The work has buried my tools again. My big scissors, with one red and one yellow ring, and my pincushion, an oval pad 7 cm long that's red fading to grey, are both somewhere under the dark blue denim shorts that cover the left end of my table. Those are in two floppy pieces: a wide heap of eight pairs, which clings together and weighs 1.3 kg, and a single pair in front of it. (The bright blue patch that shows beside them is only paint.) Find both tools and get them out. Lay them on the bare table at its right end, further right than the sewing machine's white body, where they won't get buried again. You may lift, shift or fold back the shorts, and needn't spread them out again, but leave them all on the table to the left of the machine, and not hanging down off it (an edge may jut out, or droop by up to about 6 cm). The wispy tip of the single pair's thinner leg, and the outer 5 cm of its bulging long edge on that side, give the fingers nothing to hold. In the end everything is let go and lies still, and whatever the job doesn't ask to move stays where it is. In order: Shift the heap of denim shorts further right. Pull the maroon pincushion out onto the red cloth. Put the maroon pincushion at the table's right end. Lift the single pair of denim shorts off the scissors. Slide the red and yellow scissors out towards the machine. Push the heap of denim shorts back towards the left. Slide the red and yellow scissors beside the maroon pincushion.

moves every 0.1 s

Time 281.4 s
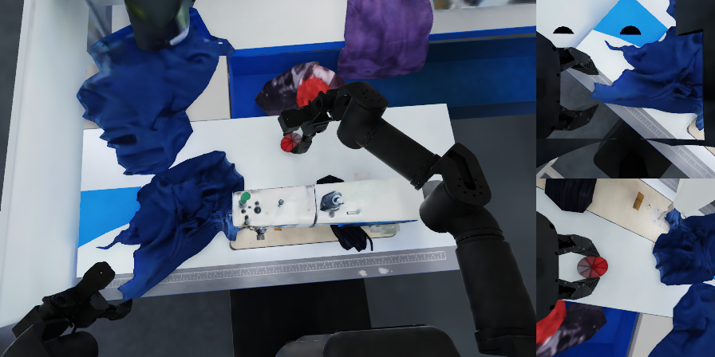C577 R521733332469594487463500593053e591647270 L400725221505600504571500430074e426649141

R507469502
R508464503
R508464503
R506473502
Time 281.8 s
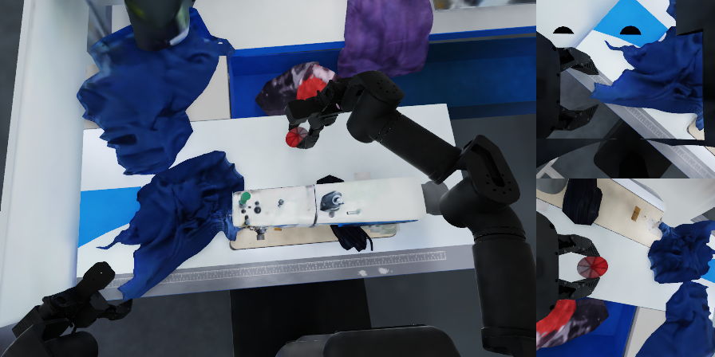C577 R524720332469594487463500593053e598642272 L400725221505600504571500430074e426649141

R504481502
R502491501
R500496501
hold
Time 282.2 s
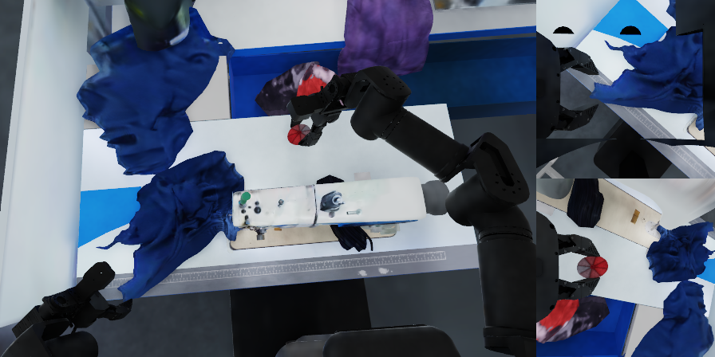C577 R525717333468594488463500593053e601640272 L400725221505600504571500430074e426649141

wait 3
R509500506500504500490e506500500
R538505522499514501490e521502498
R578511541498526502490e541505493
R620517551497536502490e557506487
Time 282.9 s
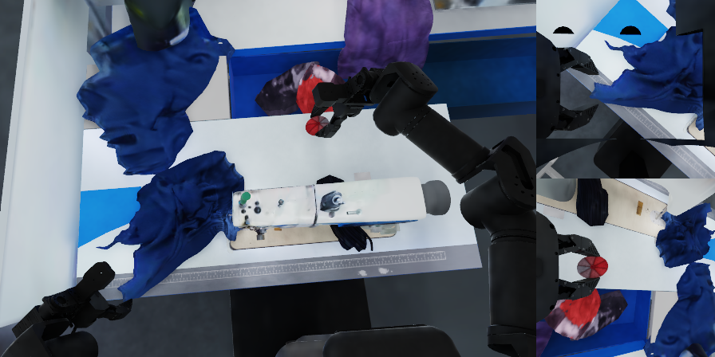C577 R546719343464593494487501599053e610641270 L400725221505600504571500430074e426649141

R651517548498543501490e567504480
R600511526499527500490e543502485
R607508516499527499490e542500481
R631504511500533499490e549497474
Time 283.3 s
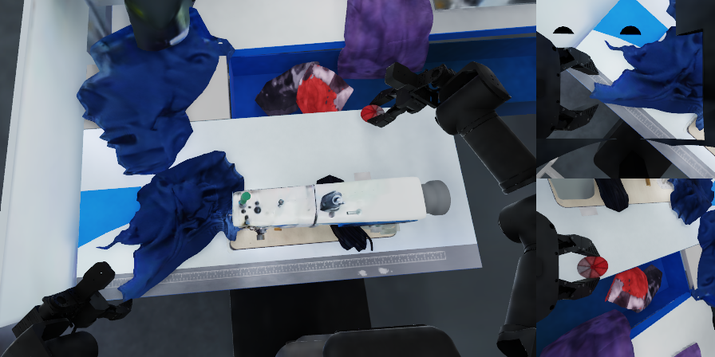C577 R594723353464593510532503595053e629641263 L400725221505600504571500430074e426649141

R612504508500526497490e539496479
R594501497500522497490e531495480
R586497493501521498490e529495479
R590498491500520497490e527494480
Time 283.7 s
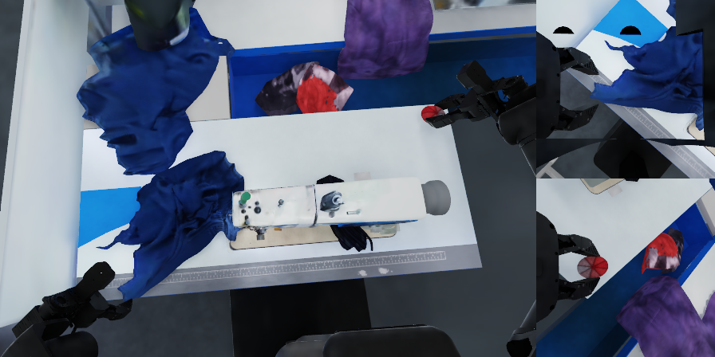C577 R636723351473594521562500578053e643639254 L400725221505600504571500430074e426649141

R535499494500508499490e511498491
R503501499
hold
hold
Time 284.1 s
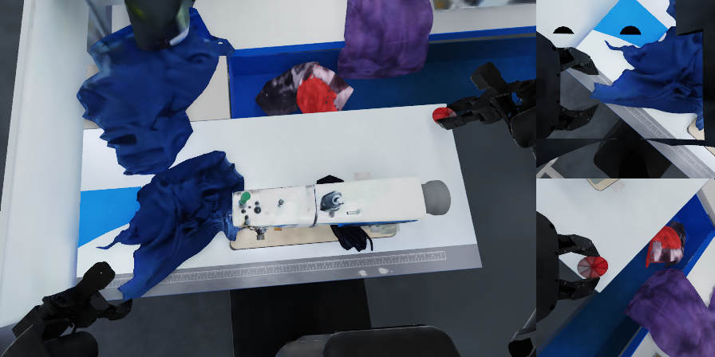C577 R640722350474594522565500576053e645639252 L400725221505600504571500430074e426649141

hold
R501506500
R501510500
R500511499
R500510499
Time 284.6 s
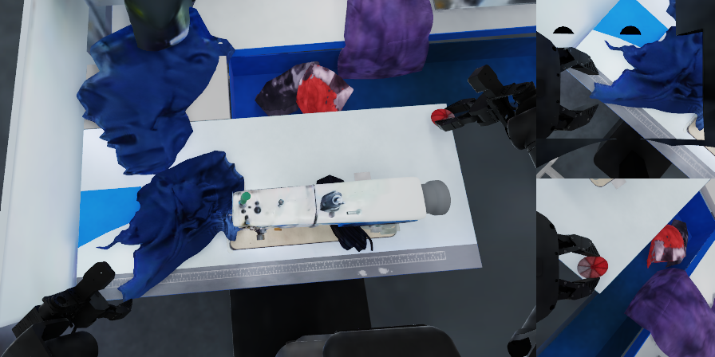C577 R640726350475594522565500576053e644640252 L400725221505600504571500430074e426649141

R499509500
R499509500
R499507500
R500506500
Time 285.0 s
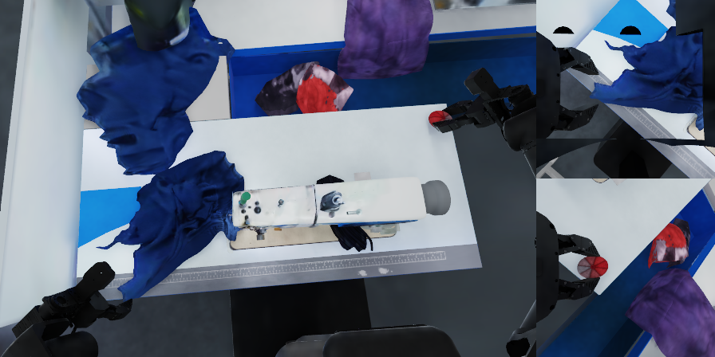C577 R640729350474594522565500576053e643641253 L400725221505600504571500430074e426649141

R500505500
R500506500
R500506500
R500506500
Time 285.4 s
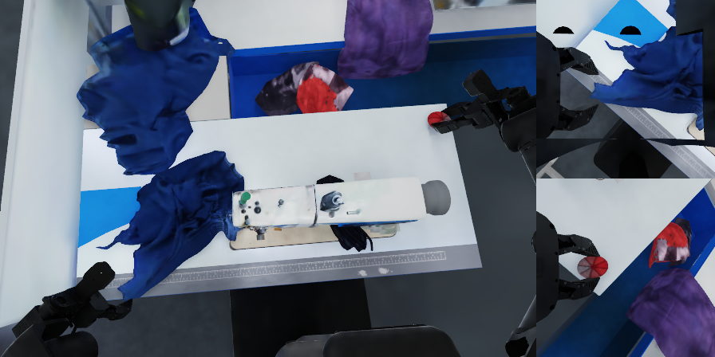C577 R640731350474594522565500576053e642642253 L400725221505600504571500430074e426649141

R499505500
R499505500
R500505500
R500505500
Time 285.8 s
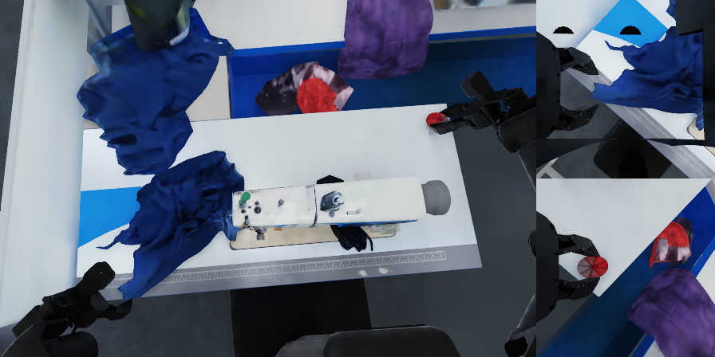C577 R640733350474594522565500576053e642643253 L400725221505600504571500430074e426649141

R500506499
R500506500
R500505500
R499503500
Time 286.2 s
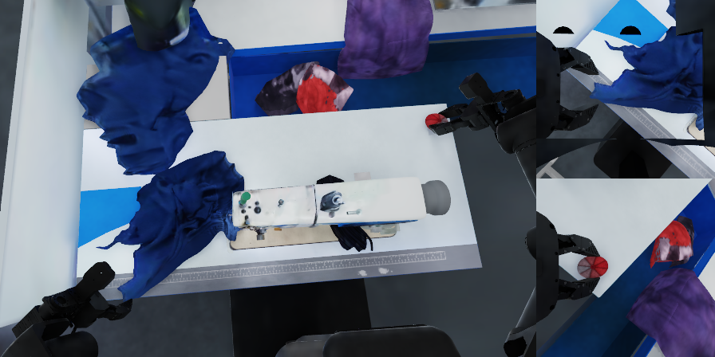C577 R640734350474594522565500576053e641644254 L400725221505600504571500430074e426649141

R500502499
hold
hold
hold
hold
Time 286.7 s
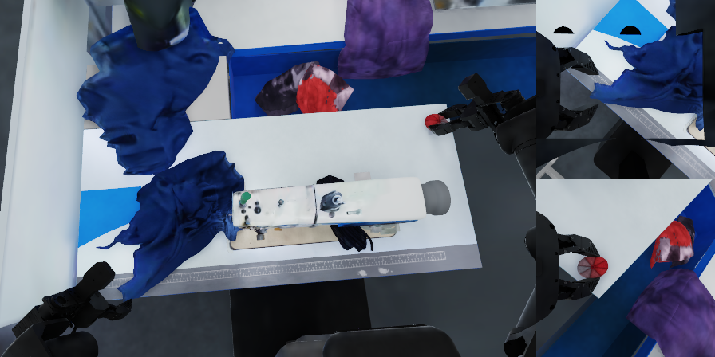C577 R640735350474594522565500576053e641644254 L400725221505600504571500430074e426649141

R500500500500500500518
R500500500500500500518
R500500500500500500514
R500500500500500500506
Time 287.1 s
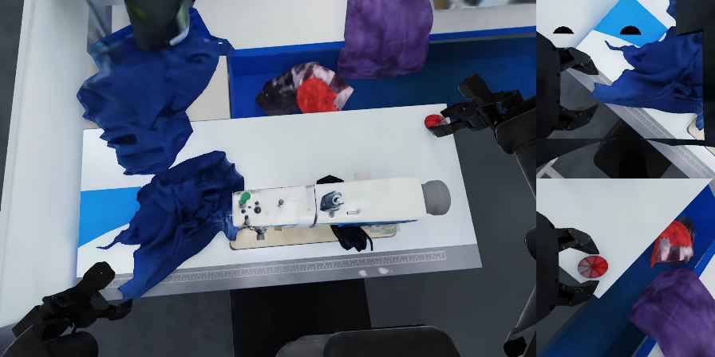C577 R640735350474594522565500576068e641644254 L400725221505600504571500430074e426649141

hold
hold
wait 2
R500495500
R501490500
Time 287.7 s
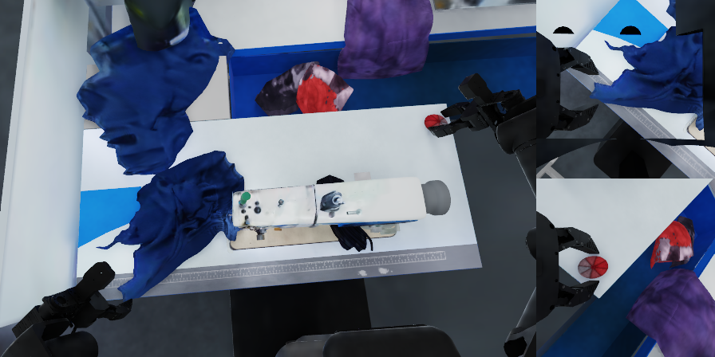C577 R640734349474594522565500576069e642643253 L400725221505600504571500430074e426649141

R503477498
R504467496
R506459496
R507457496
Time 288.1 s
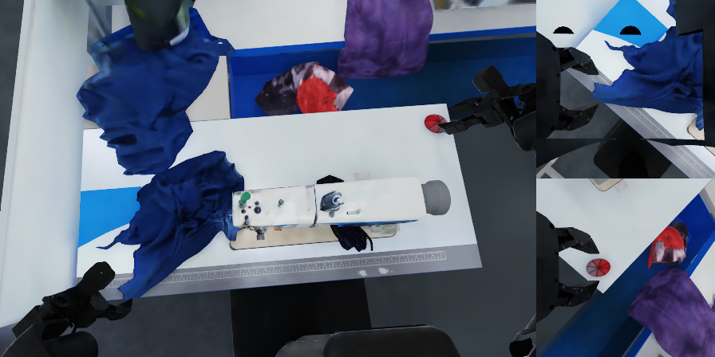C577 R642721347474594522565500576069e647638250 L400725221505600504571500430074e426649141

R506467498
R504477499
R501490499
R501496500
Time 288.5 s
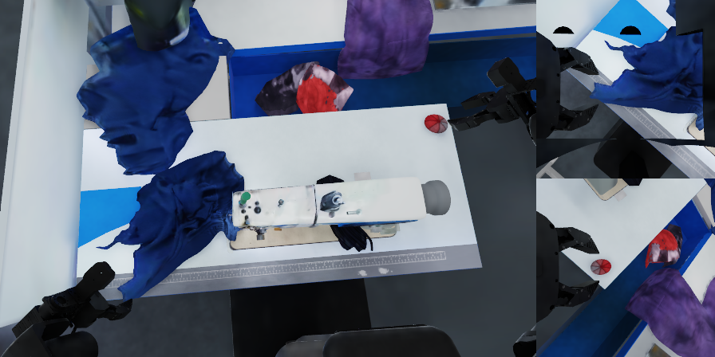C577 R644714347474594522565500576069e650635248 L400725221505600504571500430074e426649141

hold
hold
L500505499500500500512
L500510497500500500512
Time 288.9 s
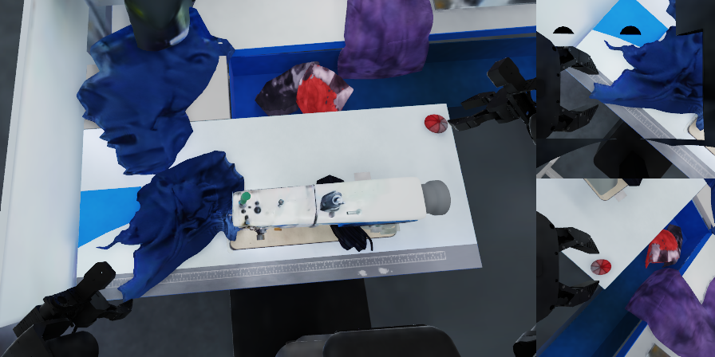C577 R644714347474594522565500576069e650635248 L400726221505600505571500430079e426649141

L500516496500499500510
L500518496
L501512497
L500510498
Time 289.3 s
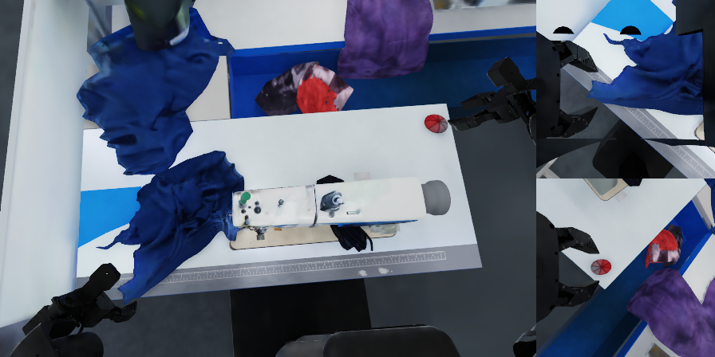C577 R644713347474594522565500576069e650635248 L400731220505600505572500430086e427650141

L499511500
L500509500
L500507500
L499506500
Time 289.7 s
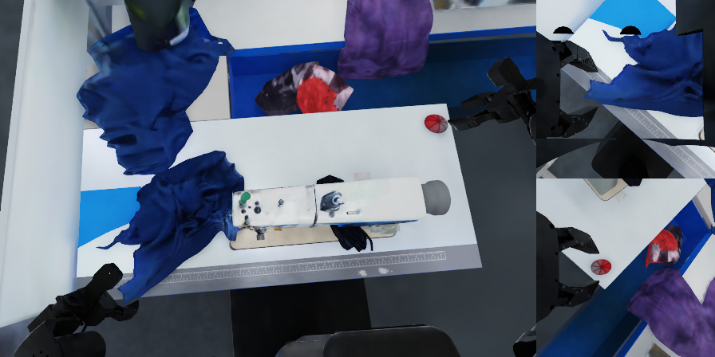C577 R644713347474594522565500576069e650635248 L400734220505600505572500430086e427651141

L499506500
L499506500
L500505500
L500505500
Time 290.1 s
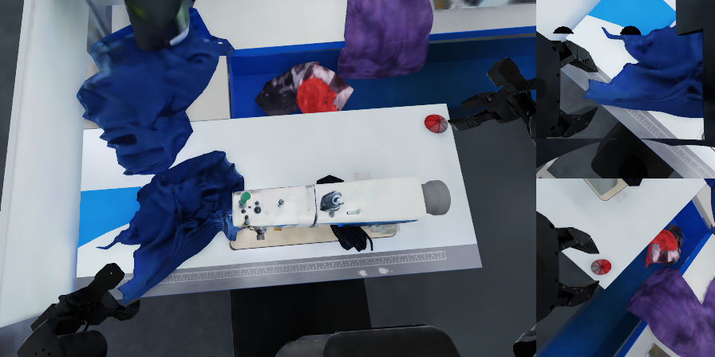C577 R644713347474594522565500576069e650635248 L400736220505600505572500430086e427651141

L499505500
L499504500
L499502500
L500501501
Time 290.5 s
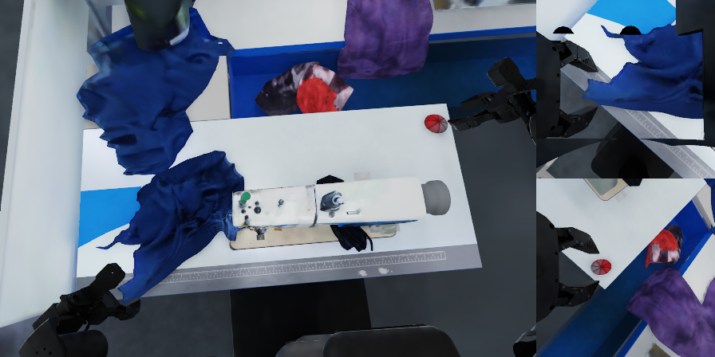C577 R644713347474594522565500576069e650635248 L400737220505600505572500430086e427652142

hold
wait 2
L499501500500500500460
L499501500500500500460
L500500500500500500460
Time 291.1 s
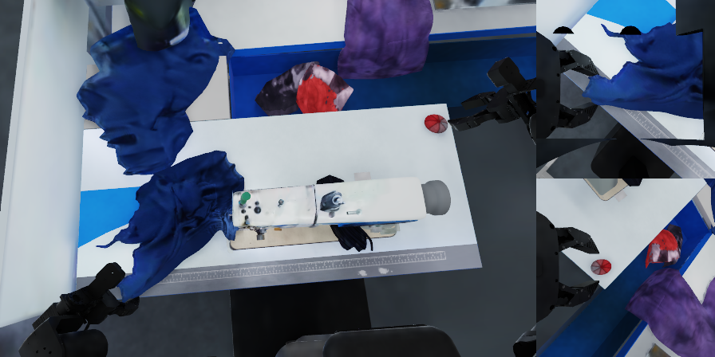C577 R644713347474594522565500576069e650635248 L400738220505600505572500430069e427652142

L501501499500500500460
L501500499500500500460
L501500499500500500460
L500500499500500500460
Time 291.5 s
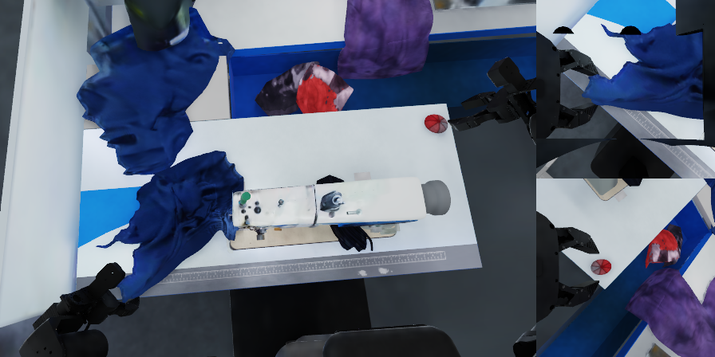C577 R644713347474594522565500576069e650635248 L400738220504600505572500430069e427652142

L500496500
L499492501
L497481505
L496472507
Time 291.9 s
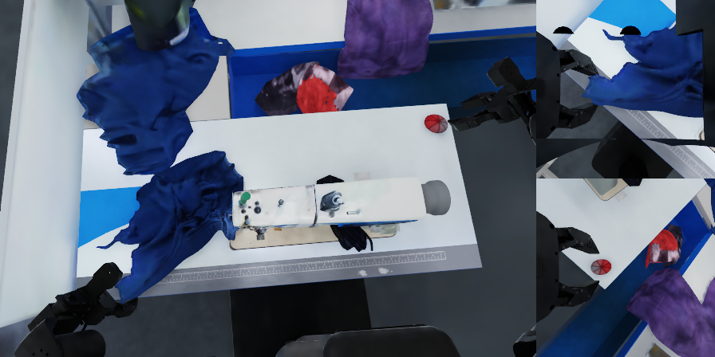C577 R644713347474594522565500576069e650635248 L400733221505600504572499430069e426651142

L494463510
L494460511
L493462511
L494467509
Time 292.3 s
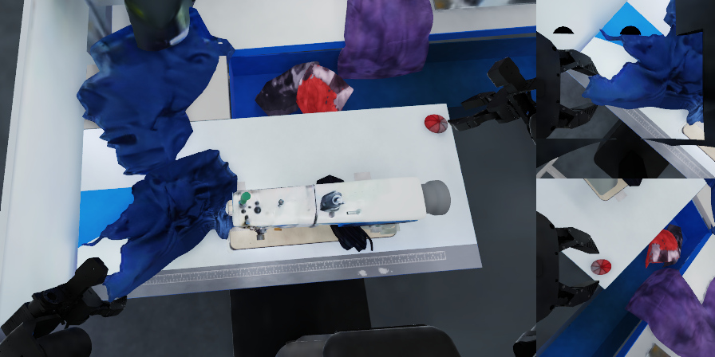C577 R644713347474594522565500576069e650635248 L398719224505600504572499430069e424648143

L495476506
L497484505e492485502
L499492503e494486501
L498496501
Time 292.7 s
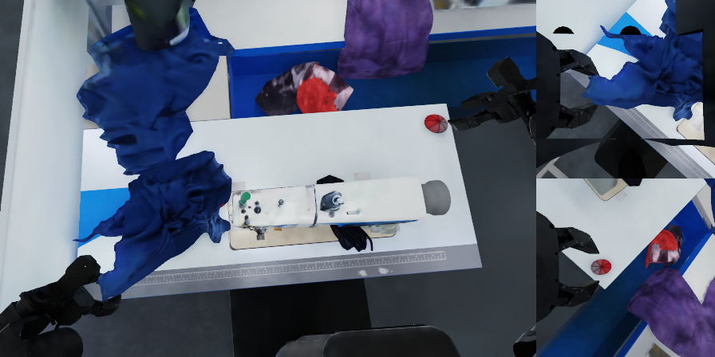C577 R644713347474594522565500576069e650635248 L397714225505600505572500430069e421644144

hold
L499498501
L499498501
hold
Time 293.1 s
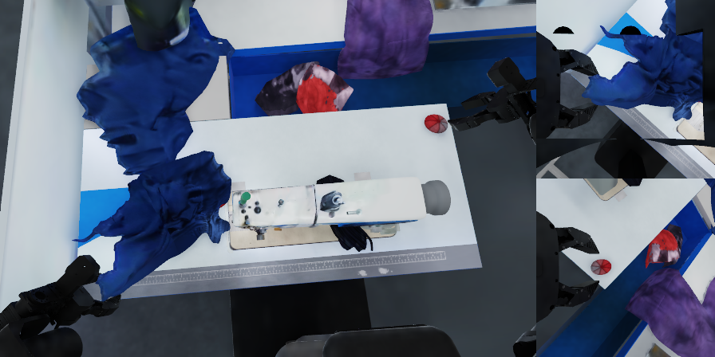C577 R644713347474594522565500576069e650635248 L397713225505600505572500430069e421644144

hold
hold
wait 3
L499497502
L499493503500501501490
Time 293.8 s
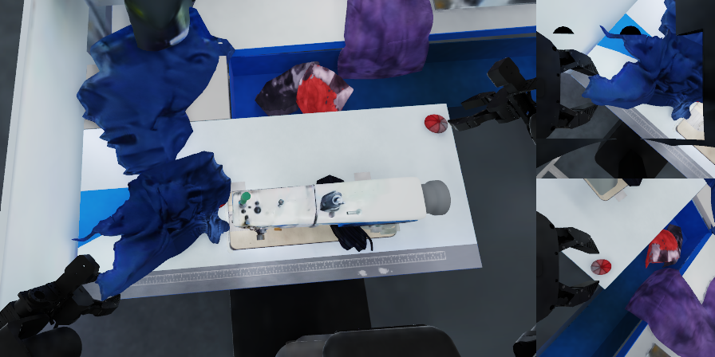C577 R644713347474594522565500576069e650635248 L397712226504600505571500430069e421643144

L496484506500501502490
L494476508500502503490e491484505
L492469512500503505490e488479507
L491466512500503506490
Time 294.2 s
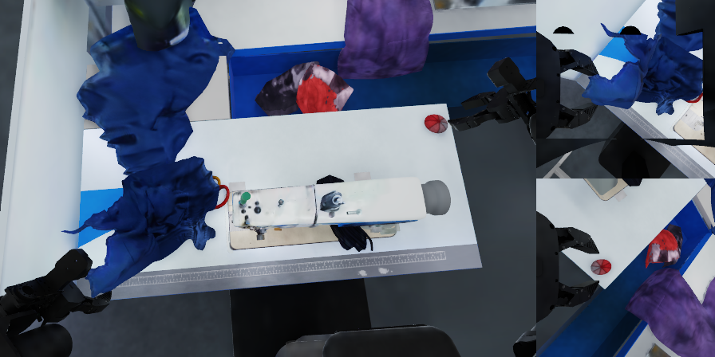C577 R644713347474594522565500576069e650635248 L395702230500600505569504428069e417638147

L492464513500503506490
L491464513500503506490
L491464514500504505490e489477510
L491464514501504505490e489473510
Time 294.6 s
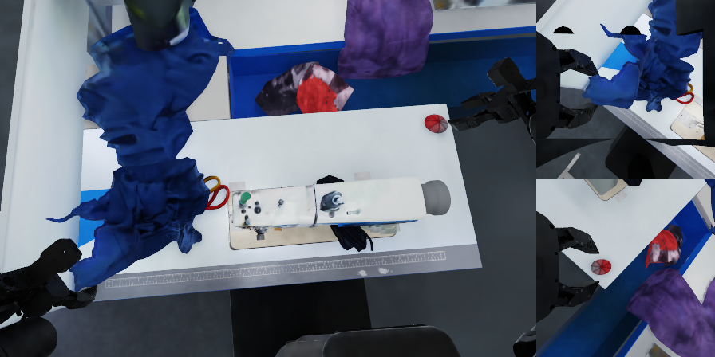C577 R644713347474594522565500576069e650635248 L392688235494600505564508424069e413632151

L489467511500502506490
L492471510500502505490
L494480508500501503490
L495487505500501502490e498482503
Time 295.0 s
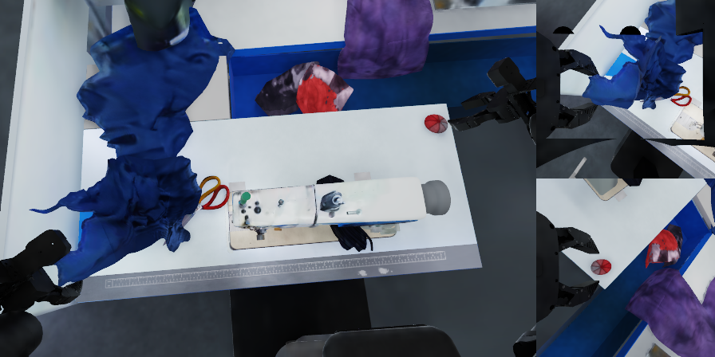C577 R644713347474594522565500576069e650635248 L390678239489599506561512422069e411627154

L496494501e500484500
L496497499
hold
L499500499500499500460
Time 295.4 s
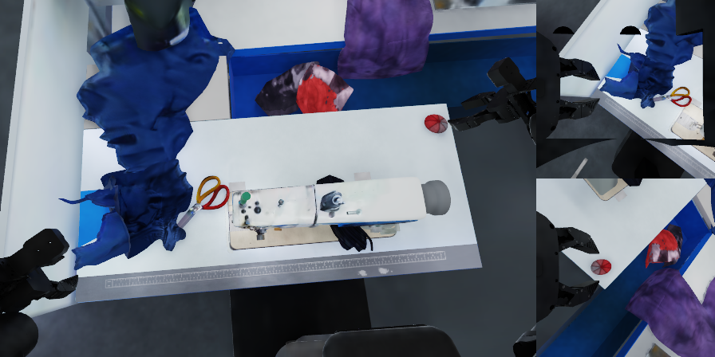C577 R644713347474594522565500576069e650635248 L390677240488599506561512422040e411624154

L499500499500499500473
L499500499500499500487
L499500499500500500494
hold
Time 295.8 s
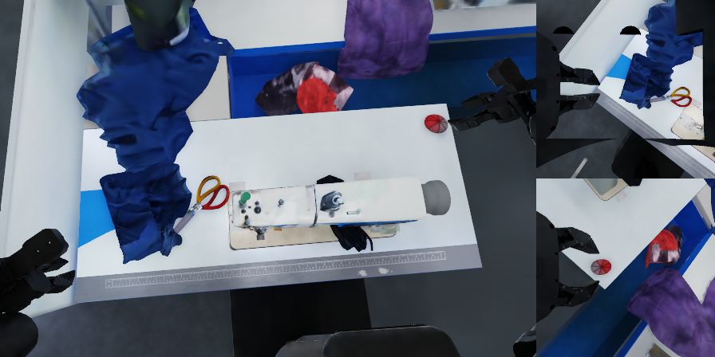C577 R644713347474594522565500576069e650635248 L390677239488599506561512422021e411624154

hold
hold
hold
hold
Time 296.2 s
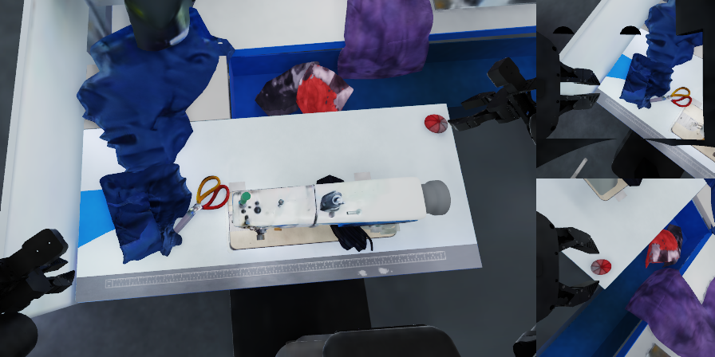C577 R644713347474594522565500576069e650635248 L390677239488599506561512422021e411624154

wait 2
L503504504501500499500e499502501
L512513514504500495500e498506504
L526525528508501490500e495512508
L537533538510501486500e494517513
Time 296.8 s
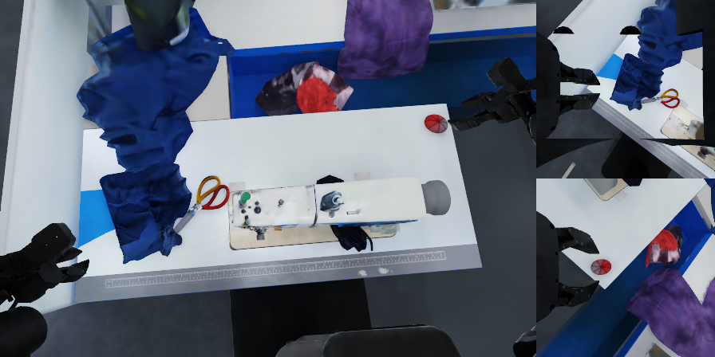C577 R644713347474594522565500576069e650635248 L396684247498599514563512423021e410627157

L547537543510500483500e492519517
L553537543509499482500e492519520
L554536540508497482500e493519521
L553532534505496484500e493517521
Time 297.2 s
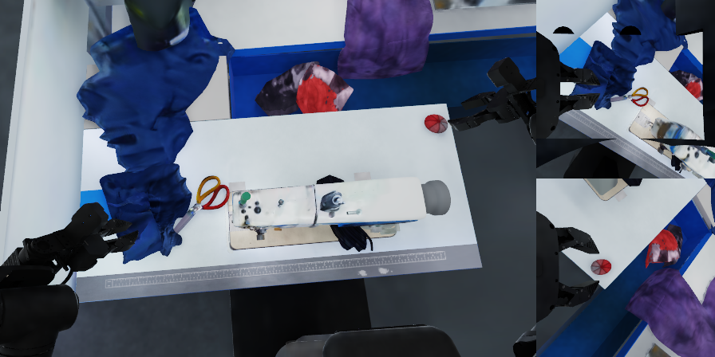C577 R644713347474594522565500576069e650635248 L418698263522594526567505426021e407634164

L548528526502496486500e494513521
L542523519501497489500e495510518
L530518512500497493500e497507514
L519511506499498496500e498504509
